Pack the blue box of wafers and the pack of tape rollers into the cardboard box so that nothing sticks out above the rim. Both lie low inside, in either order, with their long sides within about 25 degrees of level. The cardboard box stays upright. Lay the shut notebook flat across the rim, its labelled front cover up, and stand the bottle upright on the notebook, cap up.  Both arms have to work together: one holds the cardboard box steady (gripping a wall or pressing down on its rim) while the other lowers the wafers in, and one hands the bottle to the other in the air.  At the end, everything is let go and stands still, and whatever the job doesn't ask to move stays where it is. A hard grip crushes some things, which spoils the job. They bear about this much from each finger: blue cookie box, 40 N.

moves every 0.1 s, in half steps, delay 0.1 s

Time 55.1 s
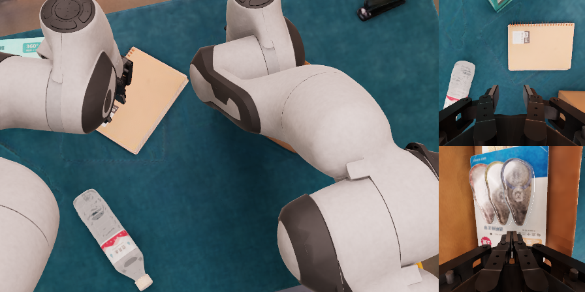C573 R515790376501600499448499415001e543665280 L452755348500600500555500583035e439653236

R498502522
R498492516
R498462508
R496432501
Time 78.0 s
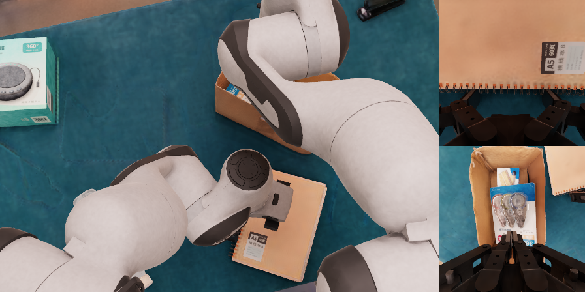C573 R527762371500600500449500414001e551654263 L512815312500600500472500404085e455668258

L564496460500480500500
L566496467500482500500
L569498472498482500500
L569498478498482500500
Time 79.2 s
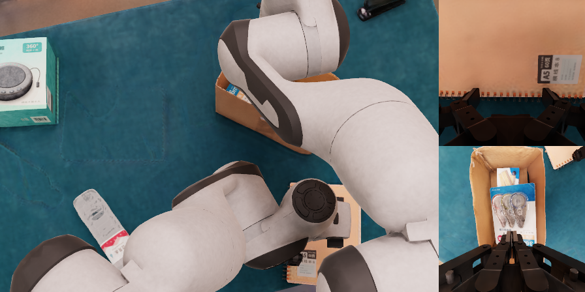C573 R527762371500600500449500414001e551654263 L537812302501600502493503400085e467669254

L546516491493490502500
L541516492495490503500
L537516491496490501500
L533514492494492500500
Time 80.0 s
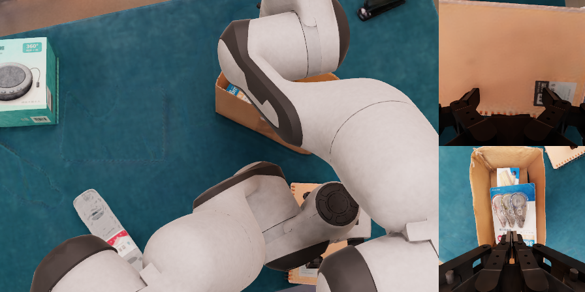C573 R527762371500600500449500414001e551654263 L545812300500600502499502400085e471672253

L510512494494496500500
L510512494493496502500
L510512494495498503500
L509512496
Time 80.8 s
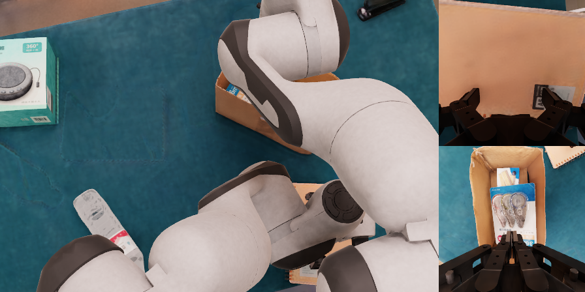C573 R527762371500600500449500414001e551654263 L546812300499600501502501400085e473673253

L502508499
L502508499
L502508499
L502508499
L502508499
L502508499
L502508499
L502508499
L502508499
L500506498
L500504498
L497494497
L494482499
L488458497
L484436498
L466418497
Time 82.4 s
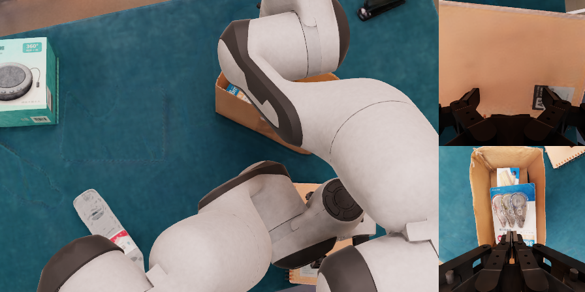C573 R527762371500600500449500414001e551654263 L547812300499600500502500400085e473672253

L449404499500506500500
L420420498502510500500
L392442495502514500500
L381470489502514500500
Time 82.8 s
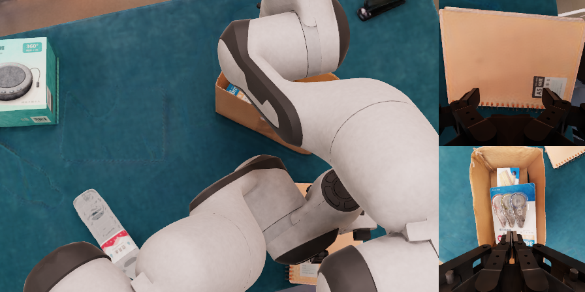C573 R527762371500600500449500414001e551654263 L544804302500600499500499400085e469668251

L384490485502512500500
L411492484502510499500
L435490481502508499500
L457482483504506499500
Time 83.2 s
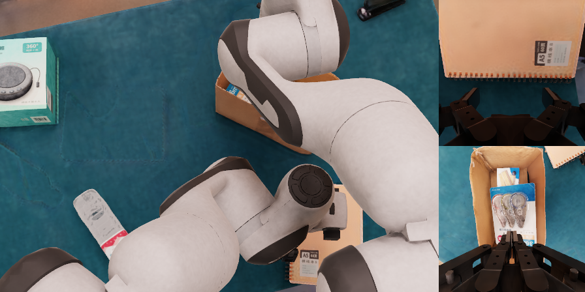C573 R527762371500600500449500414001e551654263 L532805302499600498495498400085e464665249

L469474486504504499500
L474472487505504497500
L474470489504504499500
L472472489504504499500
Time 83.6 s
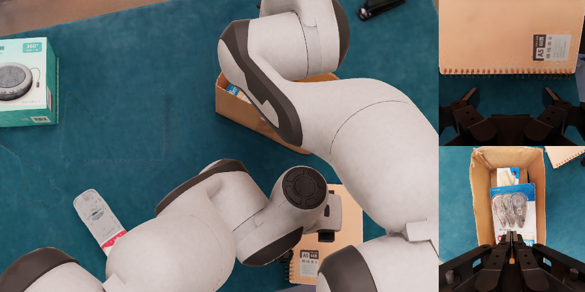C573 R527762371500600500449500414001e551654263 L531806301499600498494498400085e463665249

L472472489
L474474489
L478480490
L484488492
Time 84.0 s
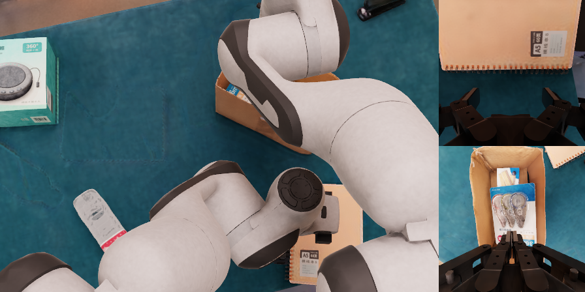C573 R527762371500600500449500414001e551654263 L529803301500600499493499400085e462663247

L491496494
hold
L504506501
L507506504
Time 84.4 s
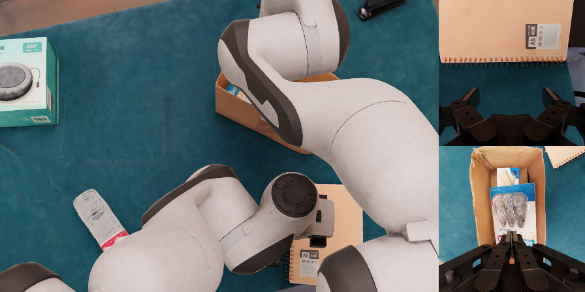C573 R527762371500600500449500414001e551654263 L526802299500600500493500400085e460661245

L507506506
L507506506
L507506506
L507506506
L507506506
L507506506
L505508503
L505510503
L503520503
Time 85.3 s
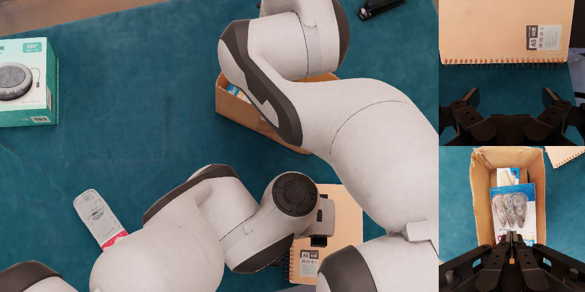C573 R527762371500600500449500414001e551654263 L527802300500600500493500400085e460661246

L501528502
L500540502
L497548503
L497546503
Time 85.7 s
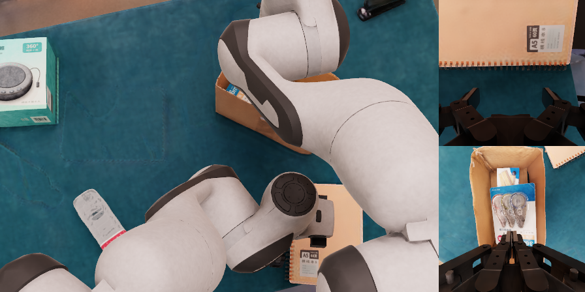C573 R527762371500600500449500414001e551654263 L527806300500600499492499400085e462663248

L499542504
L503532505
L503522503504496501500
L503516503506496501500
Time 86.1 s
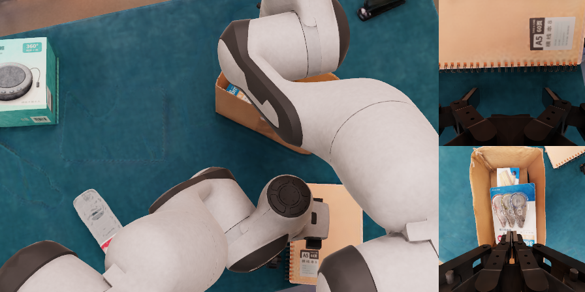C573 R527762371500600500449500414001e551654263 L527813300501600498491498400085e463666252

L501514502505496503500
L501512502505496503500
L501510502
L501508502
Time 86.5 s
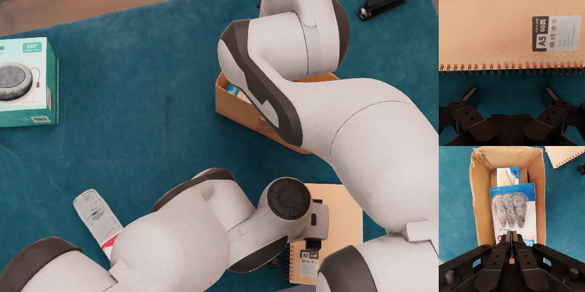C573 R527762371500600500449500414001e551654263 L527815300501600499492499400085e465668253

L501508502
L501508502
L501508502
L502506500
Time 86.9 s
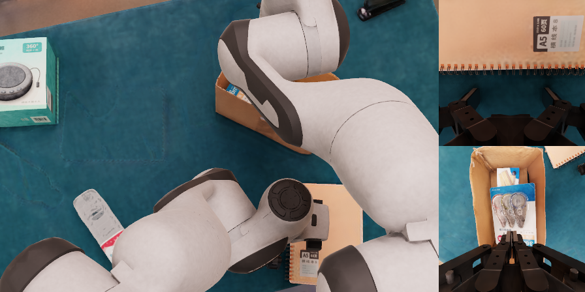C573 R527762371500600500449500414001e551654263 L527815300500600499492499400085e465668253

L502506500
L502506500
L502506500
L502506500
L502506500
L502506500
L502506500
L502506500
L502506500
L502506500
L501500502
L501492502
L501492502
L501492502
L501492502
L501492502
L501492502
L501492502
L501492502
L501492502
L501492502
L501492502
L501492502
L501492502
L501492502
L501486502
L501482502
L501482502
L502482500
L500484498
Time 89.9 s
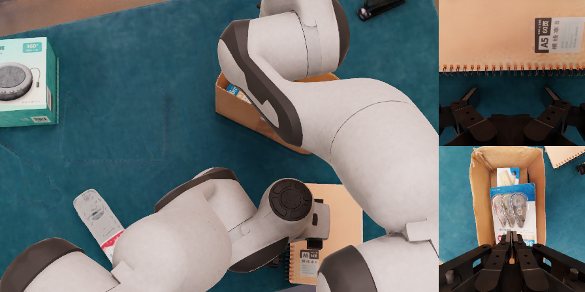C573 R527762371500600500449500414001e551654263 L527814301500600500492500400085e465668253

L499486496
L497486495
L497486495
L497486495
L497486495
L495488495
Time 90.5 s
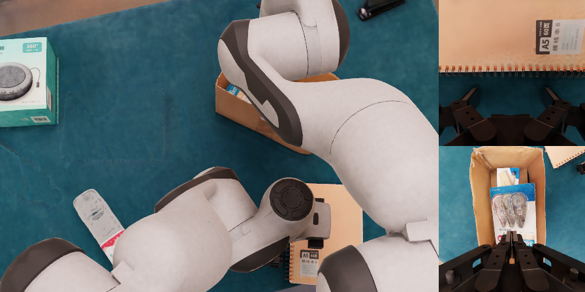C573 R527762371500600500449500414001e551654263 L528814301500600500493500400085e465668253

L495488497
L495492497
L495496497
L495502495
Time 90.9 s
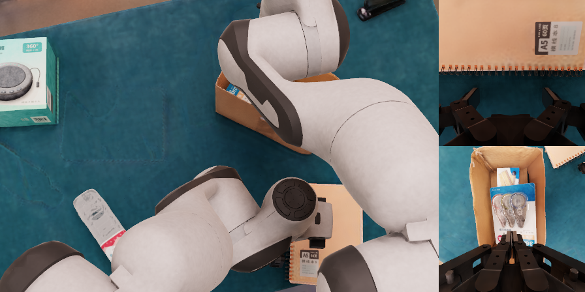C573 R527762371500600500449500414001e551654263 L528812301500600501493501400085e465667252

L495504495
L495504495
L497502497
hold
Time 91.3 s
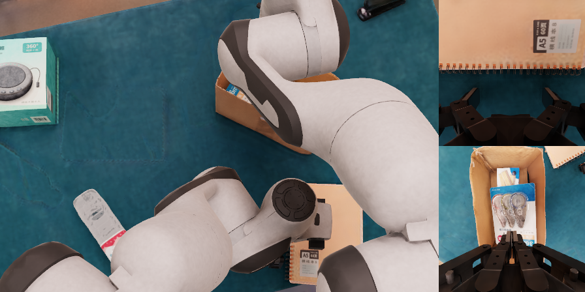C573 R527762371500600500449500414001e551654263 L527813300499600500493500400085e465667251

hold
hold
hold
hold
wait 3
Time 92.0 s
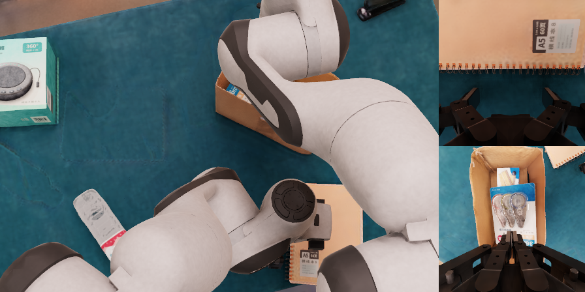C573 R527762371500600500449500414001e551654263 L527812300499600500493500400085e465666251

L500504502
L500508502
L500508502
L500508502
L501508502
L501508502
L501506502
L502506500
L504506501
L504506501
L504506501
L504506501
L504506501
L504506501
L503504503
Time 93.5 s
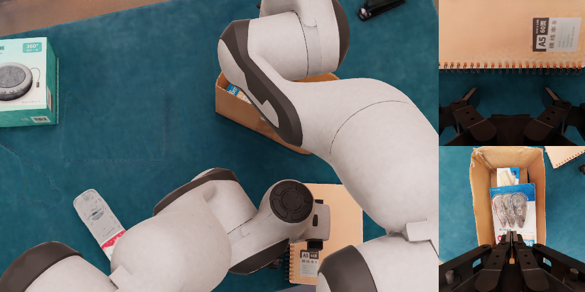C573 R527762371500600500449500414001e551654263 L527813300500600500493500400085e465667252

L503500503
L503498505
L503498505
L503498505
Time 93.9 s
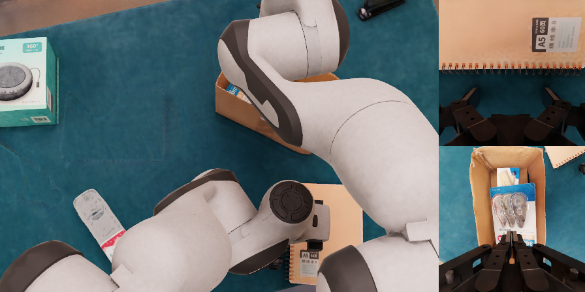C573 R527762371500600500449500414001e551654263 L527814300500600500493500400085e465667252

hold
hold
hold
L500502500
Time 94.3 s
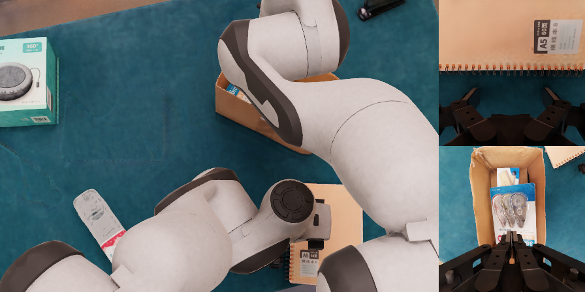C573 R527762371500600500449500414001e551654263 L528813300500600501493501400085e465667252

L502502499
L507504498
L511504499
L517502498
L519502499
L523500498
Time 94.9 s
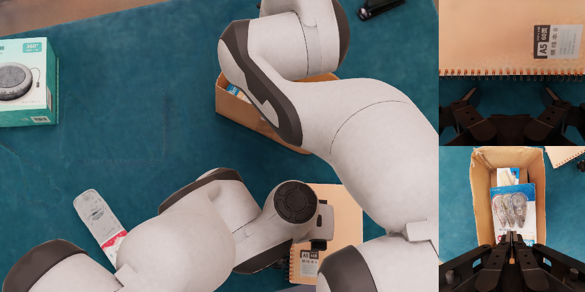C573 R527762371500600500449500414001e551654263 L529814300500600501493501400085e466668252

L525500498
L528500497498498501500
L531500493498496501500
L533500492498494501500
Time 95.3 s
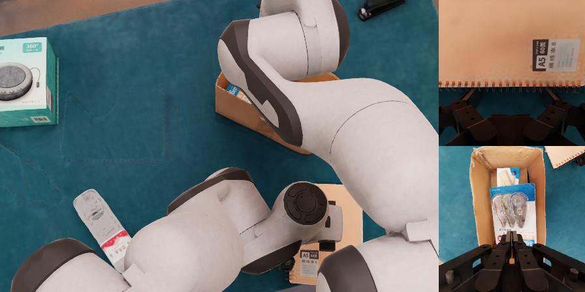C573 R527762371500600500449500414001e551654263 L533814300500600501494501400085e468669252

L538500489498492500500
L545500487498490500500
L549500486498490500500
L549500486498490500500
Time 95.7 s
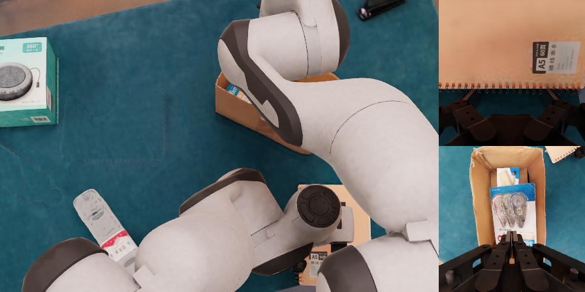C573 R527762371500600500449500414001e551654263 L538814298500600501498501400085e470670252

L549500488498490500500
L544500490498490500500
L541500492498490500500
L537500493498492500500
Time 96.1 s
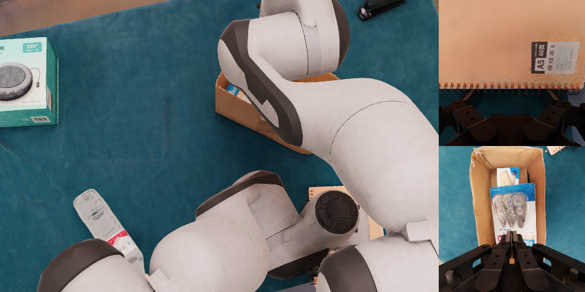C573 R527762371500600500449500414001e551654263 L545814296500600501502501400085e473672252

L535498492498492500500
L533498494498492500500
L531496493496492499500
L526494494496494499500
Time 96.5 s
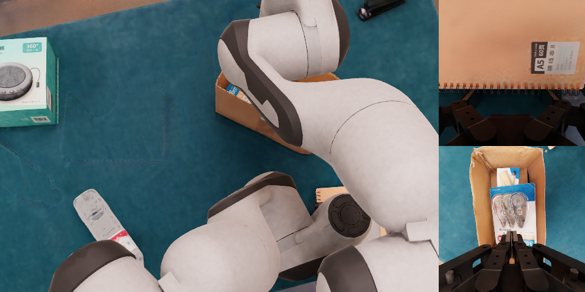C573 R527762371500600500449500414001e551654263 L550814296500600502505502400085e476673252

L524492496496494499500
L518494494
L514494495
L510496494
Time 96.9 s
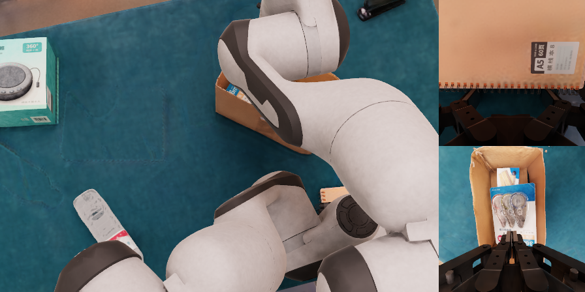C573 R527762371500600500449500414001e551654263 L552814295499600502507502400085e477674252

L505496495
L505496495
L505496495
L505496495
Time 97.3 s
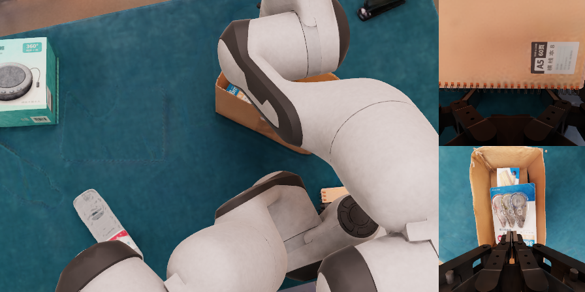C573 R527762371500600500449500414001e551654263 L552814295500600501508501400085e477674252

L505496497
L503498497
hold
hold
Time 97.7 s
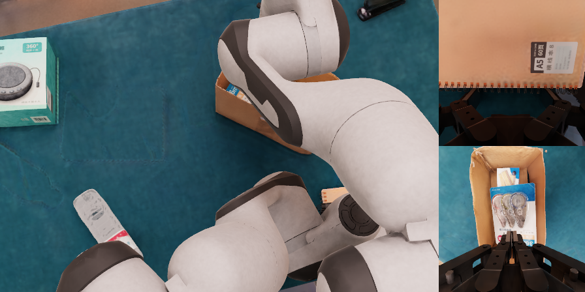C573 R527762371500600500449500414001e551654263 L553814295500600500509500400085e477674251

hold
hold
R503500497501502502540 L498496500
R506500493501504502540 L496494501
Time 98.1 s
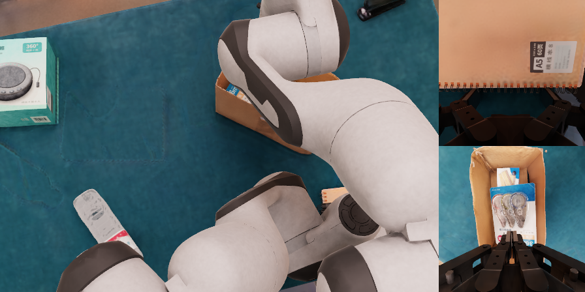C573 R527762371500600500449500414001e551654263 L553814295500600500508500400085e477674251

R518500478501508511540 L494482500
R528500462504514517531 L490468499
R551498430505522528518 L484442500
R568496402507528537506 L476414498
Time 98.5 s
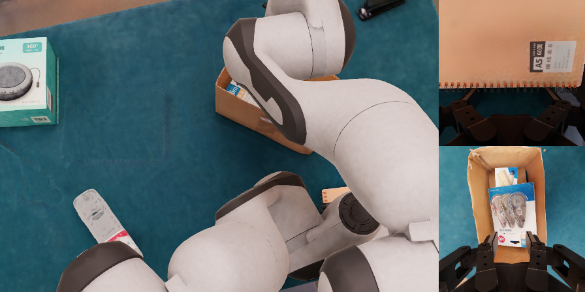C573 R529762371496600500445498417042e552653261 L553813295500600499508499400085e477673251

R585494375507534545500 L455390497
R594494357506538549500 L433376495
R594502348505540553500 L391378489
R590510347503540552500 L358386483
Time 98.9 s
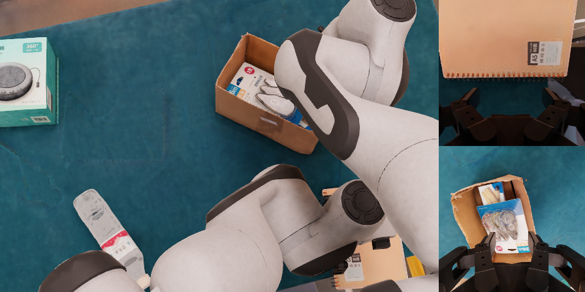C573 R541763358474596503433484428045e558650250 L552800296501600499508499400085e472667246

R585524352501538554500 L328398479
R579534357499538553500 L312404475
R573540360494536556500 L305410473
R570540363492534558500 L303410471505498503500
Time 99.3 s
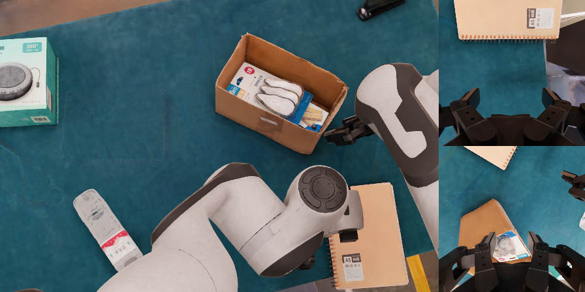C573 R557767339450586510426464443045e565648236 L533786296501600498508497400085e459656235

R566540368491532560500 L306412469505498503500
R567538375489532561500 L305412471507498504500
R568542379486530563500 L307414472507498504500
R571550384482528562500 L309416472506498501500
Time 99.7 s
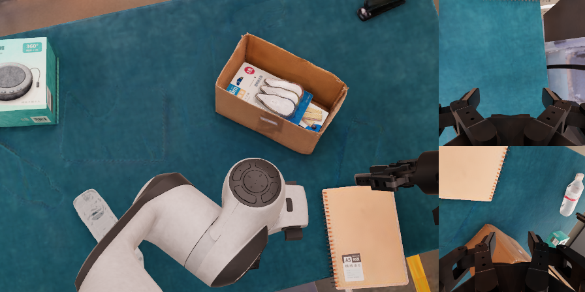C573 R569773319429569516432440458045e570649234 L509774295501600497507497400085e446649217

R576558387478524561500 L316420470506498501500
R581562393477520560500 L320424469506496501500
R586566396473516559500 L345438469506496501500
R590572397470514561500 L365450470506496501500
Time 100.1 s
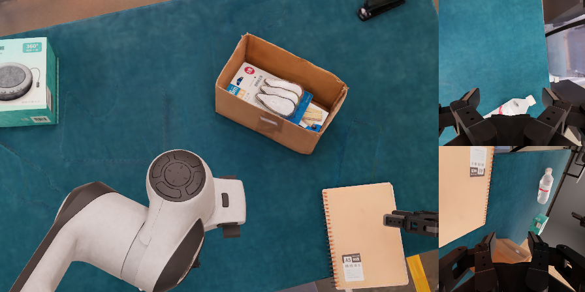C573 R581778300414545522450418473045e577653250 L485761294501600498507498400085e436648199

R590576399470510562500 L402470473505498503500
R588576398472508563500 L427486477505498505500
R576578410475504560500 L451500481505498505500
R567576416478500556500 L463508484504498507500
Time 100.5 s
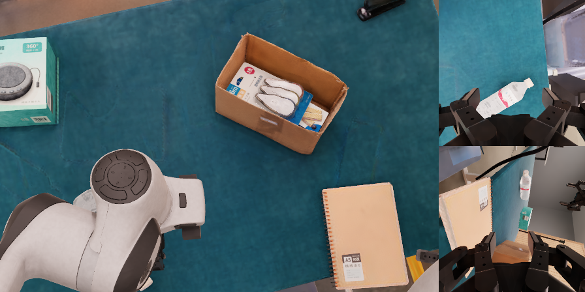C573 R595787285406523525474404490045e594671276 L473754293503600498507498400085e432650189

R547576438484496547500 L467510485504498507500
R534576457490494539500 L467510485504498507500
R517574482496492526500 L466508487504498507500
R505570497499492518500 L466508487504498507500
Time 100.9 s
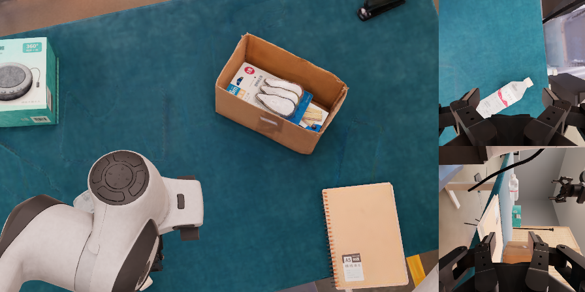C573 R602800275404506526494400501045e612695284 L473754292503600498507498400085e432650188

R499556506503494511500 L470506488505498505500
R497544512504496509500 L480502491503498503500
R499528512505500505500 L489498495
R501518513505504505500
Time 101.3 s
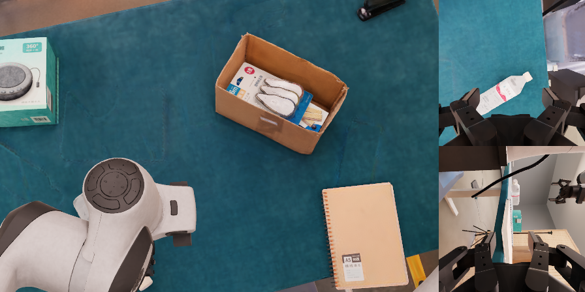C573 R602810275402502522498400502045e616706285 L469755291500600499507499400085e431651186

R501508511505506503500
R500502508505506503500 L503502505
R500500508503506503500 L503504505
R498500508503506503500 L503504505
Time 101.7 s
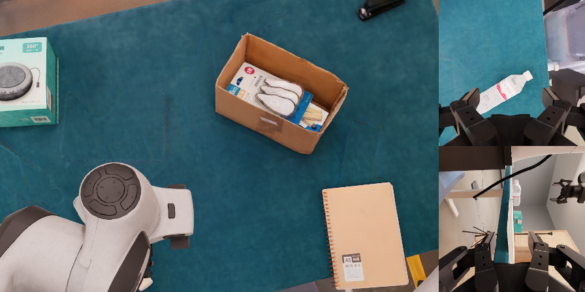C573 R603811275402502521498400502045e617708286 L469755290500600500507500400085e431651184

R498500508503506503500 L503504503
R498498508503504503500 L503504503
R497498505 L503504503
R499498504 L503504503
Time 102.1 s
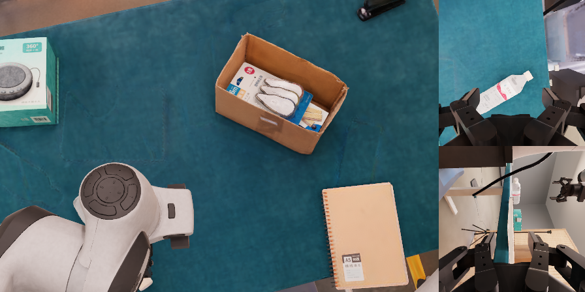C573 R603812276403501523499400501045e617708285 L469755291500600501508500400085e431651184

L503504503
L503504503
L503504503
L503502503
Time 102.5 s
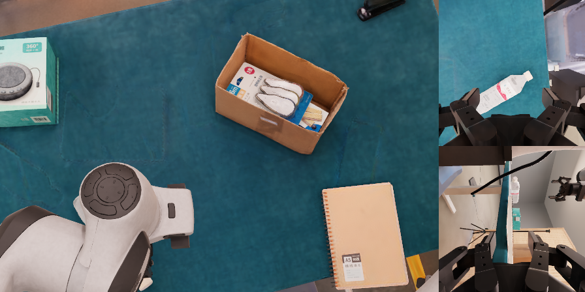C573 R602811276403500523500400500045e618708285 L469755291500600500508500400085e431651184

L503500503
L503498503
L503496503
L503496503
